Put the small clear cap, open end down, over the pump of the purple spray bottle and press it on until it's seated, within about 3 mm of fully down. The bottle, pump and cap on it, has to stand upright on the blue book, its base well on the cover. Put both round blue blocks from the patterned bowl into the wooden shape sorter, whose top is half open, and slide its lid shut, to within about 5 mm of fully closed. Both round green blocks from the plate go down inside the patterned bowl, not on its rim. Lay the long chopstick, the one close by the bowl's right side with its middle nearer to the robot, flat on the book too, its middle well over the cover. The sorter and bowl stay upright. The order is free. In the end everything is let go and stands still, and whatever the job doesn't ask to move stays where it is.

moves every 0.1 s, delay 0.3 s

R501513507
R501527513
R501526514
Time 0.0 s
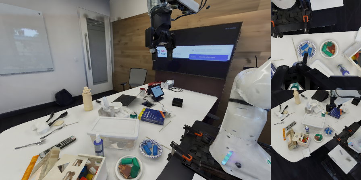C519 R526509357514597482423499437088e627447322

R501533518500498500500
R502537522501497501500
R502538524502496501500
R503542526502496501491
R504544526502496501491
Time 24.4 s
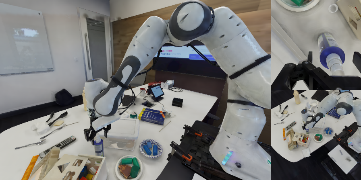C519 R453620372502600498430500428074e541478361

R490514506
R490512505
R490509505
R490506505502501502500
R490504505502501502500
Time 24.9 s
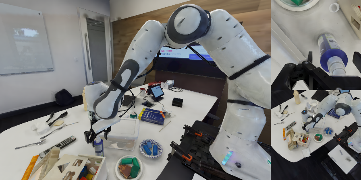C519 R453623372502600498430500429074e540480361

R490504505502500502500
R492504504
R495504502
R497502501
hold
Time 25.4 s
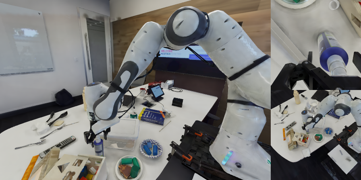C519 R451624373501600499430500429074e539482361

hold
hold
hold
hold
hold
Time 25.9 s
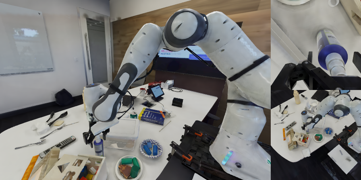C519 R450625373500600500430500429074e538483361

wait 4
R502499500500500500460
R502499500500500500460
R502499500500500500460
R502499500500500500460
R502499500500500500460
R502499500500500500460
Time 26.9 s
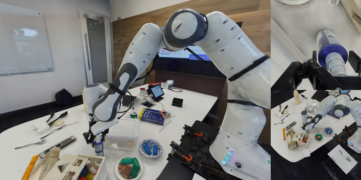C519 R450625373500600500430500429051e538483361

R502499500500500500460
R502499500500500500460
hold
hold
hold
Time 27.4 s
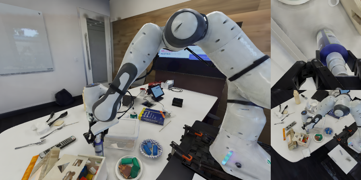C519 R450625373500600500430500429050e538483361

hold
R500493500
R499487500
R499476500
R498466500
R501450500
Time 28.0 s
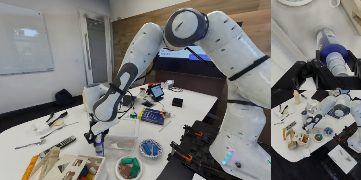C519 R451625373500600500430500429050e539481360

R505437500
R511429500
R517425500
R524427502
R530430504497500498490
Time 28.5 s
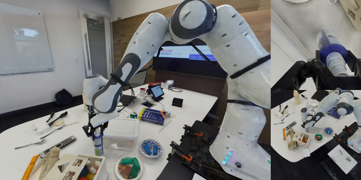C519 R450610375499600502430501429050e545473359

R536436508497499498490
R541440512496499499490
R545447518496498499490
R548453522496498499490
R545463524496498499490
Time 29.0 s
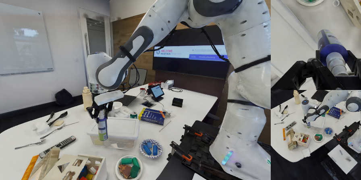C519 R459586380500600503428502430050e559459357

R541471523496498500490
R534478520496497500490
R532483521497497500490
R530486524497497500490
R528487523497498501490
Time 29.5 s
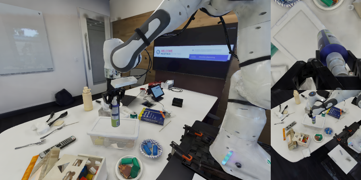C519 R475574392501600503428502431050e573450356

R527489526496498501490
R526491528496498501490
R524492528497497501490
R523495529497497501490
R522497530497497502490
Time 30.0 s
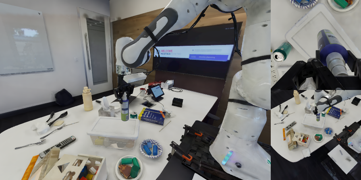C519 R487572404501600502428503430050e580448357

R519498529497498502490
R519500531497498503490
R518501533498498503490
R515502532498498503490
R515504534499498503490
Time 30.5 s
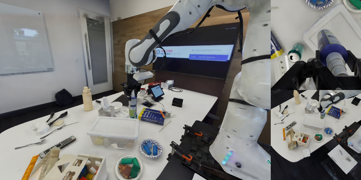C519 R499573416503600501428503430050e583447358

R514506535499497504490
R512508535499497504490
R512511537498497503490
R512513539498498503490
R510514538498498503490
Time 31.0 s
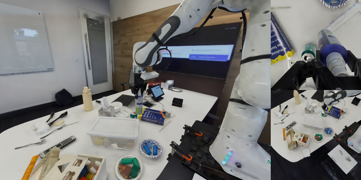C519 R510575429503600501428503430050e585447361

R509515541499498503490
R508516543499498503490
R506515542499497503490
R507516544499497503490
R508517545499497503490
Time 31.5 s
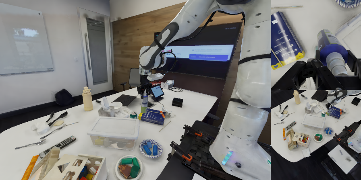C519 R520580440503600501428503430050e584449366

R507517544499498503490
R508519546500498503490
R509520546500498503490
R508520545500498503490
R509521545500498503490
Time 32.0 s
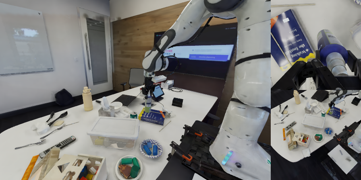C519 R529586452503600500428502430050e583452373

R510522546500498503490
R508522545500497503490
R510524545500497503490
R511526545500497503490
R510525544500498503490
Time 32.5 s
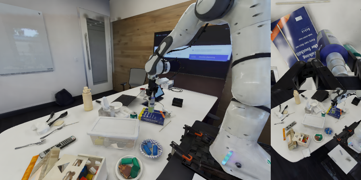C519 R538593464503600500428502430050e581456381

R509527542500498503490
R507527539500498503490
R504526535500498503490
R499522529500498503490
R493521524501497503490
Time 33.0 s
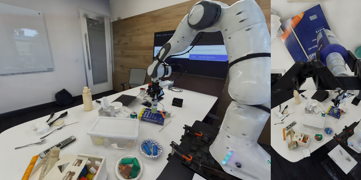C519 R547601475502600499428501430050e581462389

R488519519501497503490
R486517516501497503490
R485515514501498503490
R486514514500498503490
R486511513500498503490
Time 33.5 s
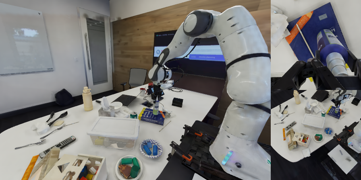C519 R551608479503600499429502430050e580467395

R486509513500498504490
R486508513501498504490
R486508512501498504490
R487509512501498503490
R487509511500498503490
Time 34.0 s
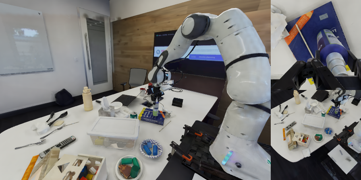C519 R550611480503600499429502430050e579469396

R488509510500498503490
R487508511501498504490
R487506511501498504490
R487505511501498504490
R488504510500498503490
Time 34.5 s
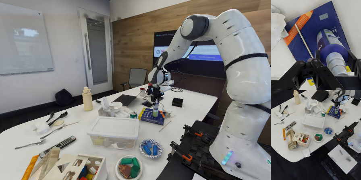C519 R550613480503600499429502430050e578470397

R488503510500498503490
R488503510500498503490
R489503509500498503490
R493503507
R497503504
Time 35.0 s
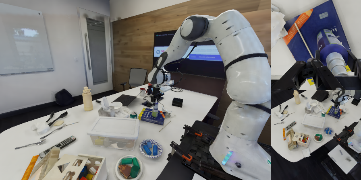C519 R549613481502600500429501429050e578471397

R499503501
R500503499
R501503498
R501503498
R501503498
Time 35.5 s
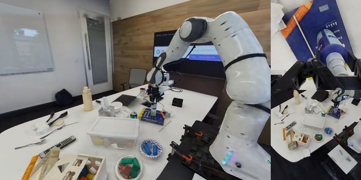C519 R547613483500600500430500428050e578472399

R501503498
R501503498
R501503498
R501502498
R501502498
R501502498499501500525
R501502497499501500525
R501502497500501500525
R500500499500500500517
R499496501501500500507
R500497501
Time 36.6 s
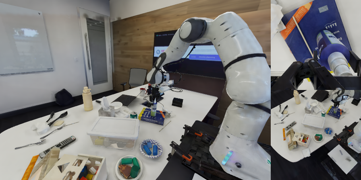C519 R547615482500600499430499429067e578472399

R500497500
R500497500
R500497500
R500497500
R500497500
R500497500
R500482500
R500467500
R500445500
R502428497
R502429481499498498500
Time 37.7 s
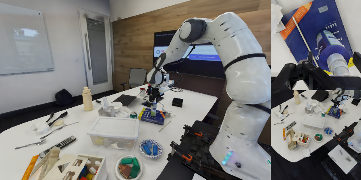C519 R547613483500600500430500429074e578471397

R502437467498496497500
R501465453498494496500
R501489445498493495500
R502504447498494495500
R502514450499493495500
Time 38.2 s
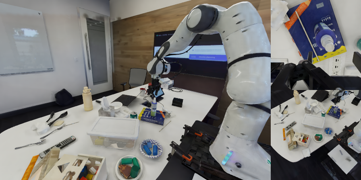C519 R544592480498600500433499426074e582462389

R500516454500493495500
R500515459501493496500
R498515459501493497500
R497515459501493497500
R498514462501493497500
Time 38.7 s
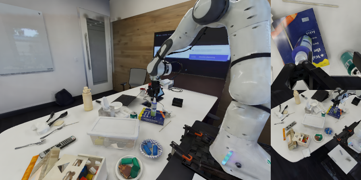C519 R542597462503600496440499420074e582457383

R498515461501493497495
R497515460501493497495
R497514463501493497500
R496515461501493497500
R496515460501492498500
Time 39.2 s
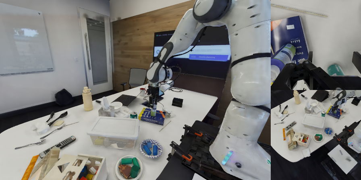C519 R540605447506600495448499414069e580456380

R496515463501493498500
R496516462501493498500
R495517462501492497500
R495516464501493498500
R494518463501493498500
